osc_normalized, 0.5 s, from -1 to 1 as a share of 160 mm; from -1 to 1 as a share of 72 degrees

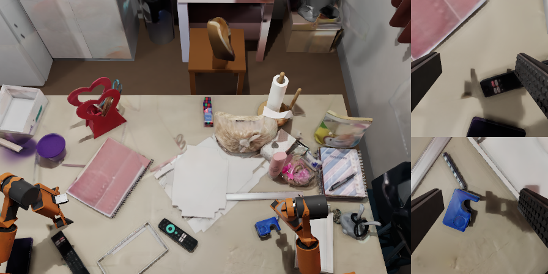R 382 -287 142, 18 -20 -96, -75 -66 0, 72. L 402 467 144, 6 -13 -99, -92 -39 -1, 72. Camera 49 -21 1307, 49 1 -87, 2 -100 -1

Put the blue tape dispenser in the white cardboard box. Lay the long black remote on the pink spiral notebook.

[0.020, 0.331, -0.117, -0.002, 0.005, -0.313, -0.99, -0.376, 0.088, -0.150, -0.092, 0.000, -0.581, -0.81]
